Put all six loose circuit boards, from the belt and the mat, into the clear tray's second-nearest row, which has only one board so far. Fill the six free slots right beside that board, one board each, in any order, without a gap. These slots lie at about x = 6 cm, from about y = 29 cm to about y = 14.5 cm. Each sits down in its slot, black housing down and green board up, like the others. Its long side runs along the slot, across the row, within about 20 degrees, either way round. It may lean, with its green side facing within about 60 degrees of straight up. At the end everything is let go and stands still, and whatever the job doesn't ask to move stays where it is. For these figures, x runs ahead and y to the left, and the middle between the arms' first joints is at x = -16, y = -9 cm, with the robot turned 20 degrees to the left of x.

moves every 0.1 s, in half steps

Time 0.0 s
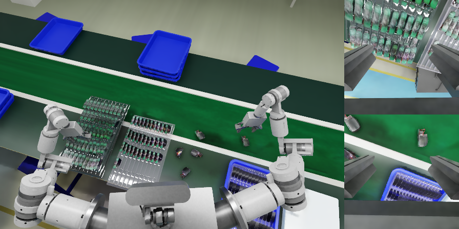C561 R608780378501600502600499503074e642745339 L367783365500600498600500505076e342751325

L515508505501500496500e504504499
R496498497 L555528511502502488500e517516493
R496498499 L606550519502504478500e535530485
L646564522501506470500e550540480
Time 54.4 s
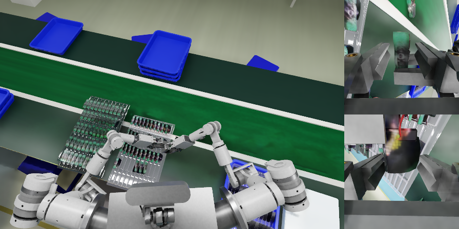C561 R490813359436577492576564509046e582774307 L488808368576565509564424507038e386774298

L500500500500500500495
L500500500500500500495
L500498500500500500489e483498507
L500500500500500500495e483498507
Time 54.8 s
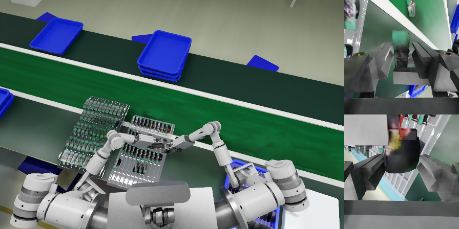C561 R489813359436577492576564509046e582774307 L488808368576565508564424507026e385774299

L500500502500500500489
L500500500500500500489
L500500500500500500495
L500500500500498500489
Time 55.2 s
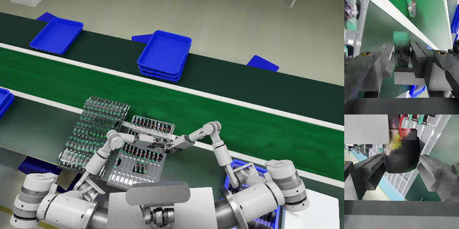C561 R490813359436577492576564509046e582774307 L488808368576565509565424507022e384774299

R500500500500500500519 L500500500500498500495
R500500500500500500519 L500500500500500500495
R511492498500500500515 L500498500500500500495
R521486497 L500500500500500500505
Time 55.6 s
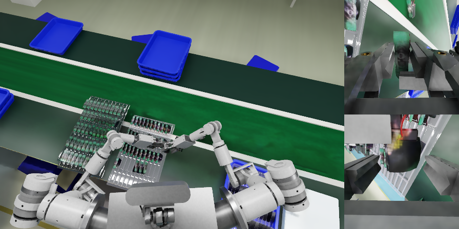C561 R490812359436577493576564509063e583774307 L488808368576565509564424507022e384774299

R523486496
R523486496e525502506
R523484496e527502508
R514492498
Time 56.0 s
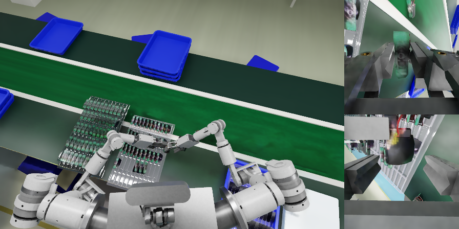C561 R495809359436576493576564509063e586774308 L488808368576565509564424507022e384774299

hold
hold
hold
L491506492499504504500e493498505
L462522472499510518500e477494519
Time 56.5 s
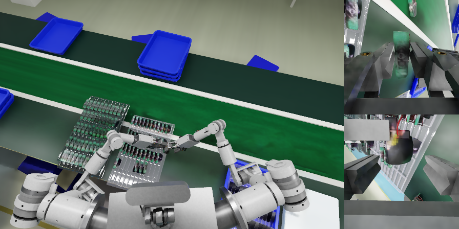C561 R495808359436576493576564509063e587774308 L486809367574567507567426506022e382773301

L421544451500518538500e456486535
L376560439501524555500e439478549
L335564441502524565500e431472552
L311556451503520569500e431468550
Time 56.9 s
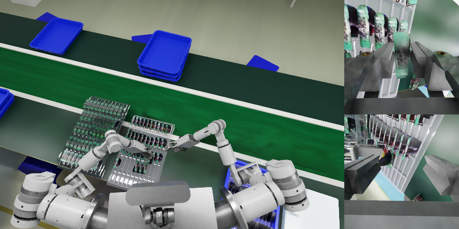C561 R495808359436576493576564509063e587774308 L459821354541591497591459494022e370769309

L311540467506516564500e436468544
L339522480506510552500e448472534
L396508489503506533500e468480521
L458502497502502514500e490492511
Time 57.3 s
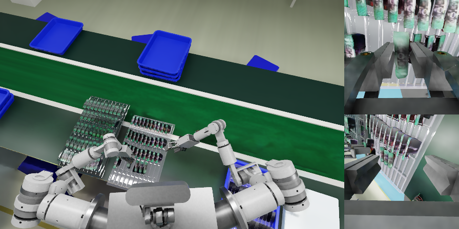C561 R495808359436576493576564509063e587774308 L431826350511599498598488487022e361764315

L492500501
hold
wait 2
R497502495e498500498
R491508482497502495500e494500497
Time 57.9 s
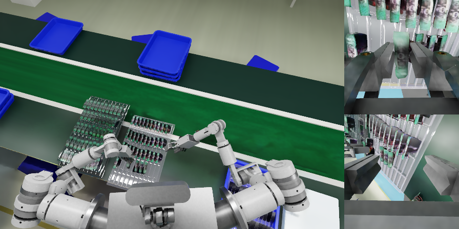C561 R495809358437577492577564508063e586774308 L431826350510599499599490487022e361764316

R484518463489502490500e490500498
R476524446486502488500e484498497
R472530433484504483500e481500495
R472536421483506479500e479500494
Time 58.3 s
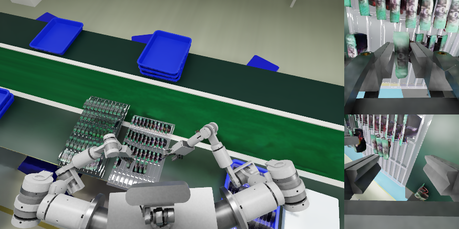C561 R490815345445582486583556498063e583774307 L431826350510599499599490487022e361764316

R474540413484506475500e475498494
R479542407486508473500e473498494
R485544406489510470500e473498494
R492546410491512468500e470496495
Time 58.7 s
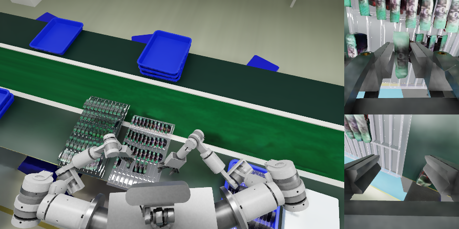C561 R486824326461590480592536486063e578774305 L431826350510599499599490487022e361764316

R498544415495514469500e470496495
R505542422499514467500e470496495
R511540431505514468500e470494495
R515536444509516471500e474496496
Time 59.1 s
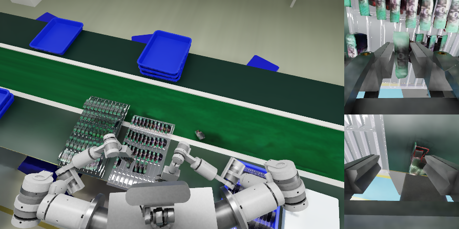C561 R488833310481597484595514474063e572773304 L431826350510599499599490487022e361764316

R520534453510516475500e478496496
R520530465514516478500e480496497
R518524475515514482500e480494497
R515518482514512486500e482496497
